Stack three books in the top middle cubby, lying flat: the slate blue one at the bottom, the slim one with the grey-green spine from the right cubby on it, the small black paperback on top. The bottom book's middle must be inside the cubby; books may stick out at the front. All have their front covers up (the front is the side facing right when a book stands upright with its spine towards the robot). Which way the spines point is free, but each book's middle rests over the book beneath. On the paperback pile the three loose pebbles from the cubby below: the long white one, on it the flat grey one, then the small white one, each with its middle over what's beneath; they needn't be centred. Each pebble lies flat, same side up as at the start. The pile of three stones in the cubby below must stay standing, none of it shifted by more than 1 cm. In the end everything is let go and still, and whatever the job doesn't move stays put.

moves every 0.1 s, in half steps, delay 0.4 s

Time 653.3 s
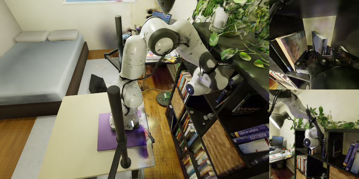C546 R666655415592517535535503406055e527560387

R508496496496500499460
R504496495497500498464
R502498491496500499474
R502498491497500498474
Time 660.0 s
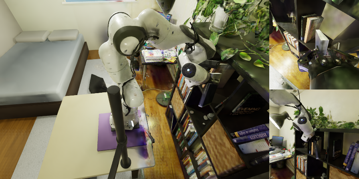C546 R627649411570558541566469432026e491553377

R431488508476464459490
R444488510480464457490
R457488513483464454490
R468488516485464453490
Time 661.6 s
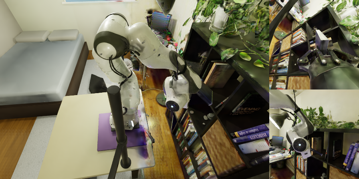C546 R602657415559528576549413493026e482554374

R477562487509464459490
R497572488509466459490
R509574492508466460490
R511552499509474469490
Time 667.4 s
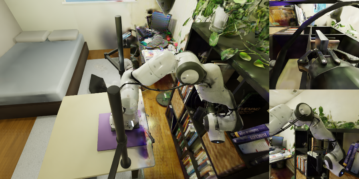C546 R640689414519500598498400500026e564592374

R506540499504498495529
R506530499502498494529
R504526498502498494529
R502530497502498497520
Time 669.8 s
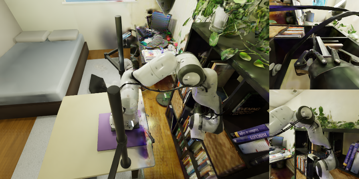C546 R627700421531494595496400495055e565593376

R544446501493504502500
R546468503495504506500
R556486505497502508500
R561498509497500508500
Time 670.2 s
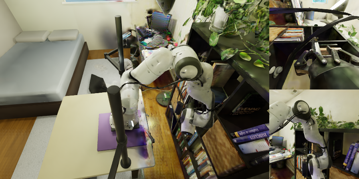C546 R619695427536495593495400497055e560585378

R567500508497500508500
R568504507498500506500
R562508508498502506500e514516501
R555510507498502506500e513516500
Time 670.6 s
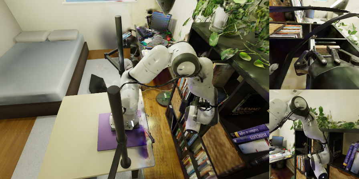C546 R626690426537496593494400498055e557582378

R546512505498502506500
R540510500500502507500
R537508498500502507500
R535508497500502507500
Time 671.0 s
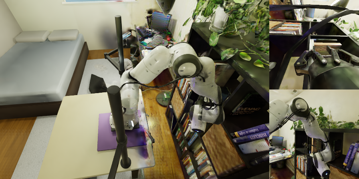C546 R633688427537497593494400499055e558583379

R528508496500502507500
R528508496498502506500
R527508498498504506500
R525508497498504506500
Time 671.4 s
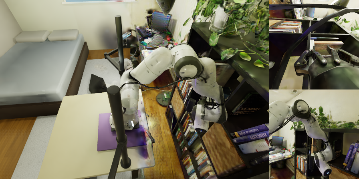C546 R639689428536497593494400499055e560585378

R521508499500504507500
R518506499500504507500
R517506498500504507500
R514506498500502507500
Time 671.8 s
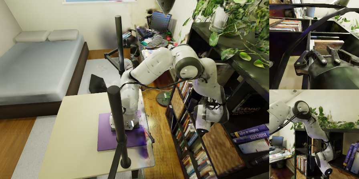C546 R641689427536497593494400499055e560586378

R514506498500502507500
R512506497498502506500
R508506499
R504504498
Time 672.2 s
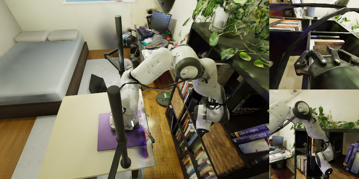C546 R642689427536497593494400499055e561586378

hold
hold
hold
R469500501
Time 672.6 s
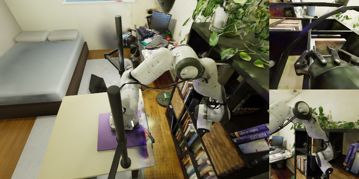C546 R643690427537498593497400499055e561586379

R439500501
R434498500
R435484480510504510500
R442464461517508521500
R455446437525512529493
R463434424529514538493
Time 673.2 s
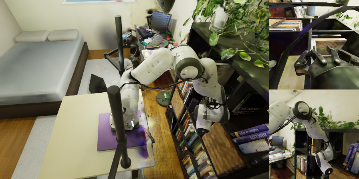C546 R642691427538499593499400500055e561586378

R469426416531514539490
R473424414531512542500
R471436442524508528500
R470438447522506527500
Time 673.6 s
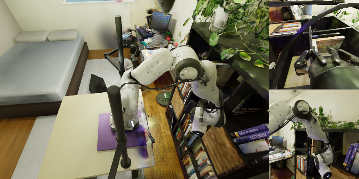C546 R638692421542497591510401492052e560585375

R469440446524506531500
R468448460519504525500
R471442450522506527493
R471438442524508531493
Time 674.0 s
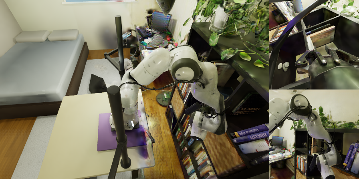C546 R639685408550494586527406478045e556582370

R470446457522506524493
R472442451522506527500
R474440445525508529500
R482436438528510536493
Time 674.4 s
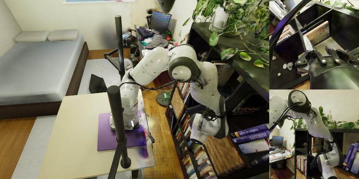C546 R640681399555493583539414467041e554579368

R487432432531512539493
R496432434530512540492
R502434438531512542500
R513436447530512543500
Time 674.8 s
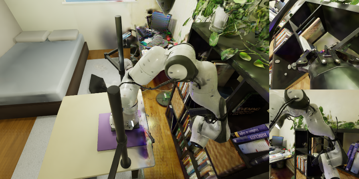C546 R641677389560493580550426455037e550577365

R524438453528512542500
R535438461528512542500
R543440467530512540500
R551444483530512540500
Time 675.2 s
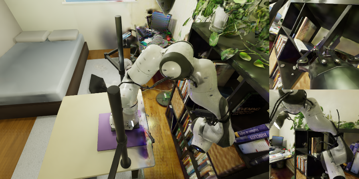C546 R644670377567494574560446441029e545573364

R552450497528510539500
R536462512519506527500
R529466528516504525500
R523472533514504521500
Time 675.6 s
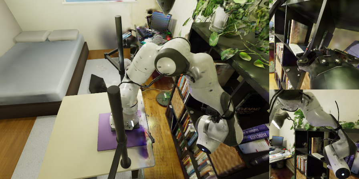C546 R652663368573499568565470430029e541570364

R520474536513504520500
R516474535511504516500
R508476532509502512500
R505480526507500508500
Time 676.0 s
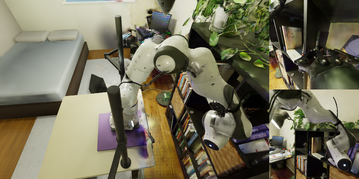C546 R660659367577504564564489424029e540568367

R502482524
R501484521
R503488522
R506490522
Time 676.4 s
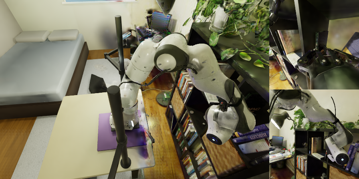C546 R665658370578506563563498422029e540568368

R503492522
R501494518
R496494515
R495496514
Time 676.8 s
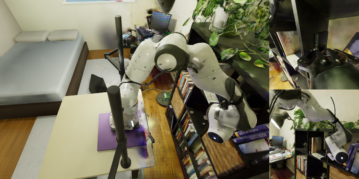C546 R667656371578506562562501422029e540567369

R493496512
R493496512
R493496512
R493496510
